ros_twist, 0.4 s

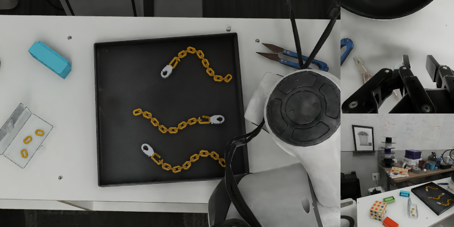R 598 -216 42, 10 -33 -94, -96 -28 0, 31. Camera 448 5 858, 22 2 -98, 1 -100 -2

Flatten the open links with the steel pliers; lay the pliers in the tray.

twist: {linear: {x: 0.087, y: 0.060, z: 0.002}, angular: {x: -0.02, y: 0.00, z: 0.62}}
gripper: {position: 0.032}
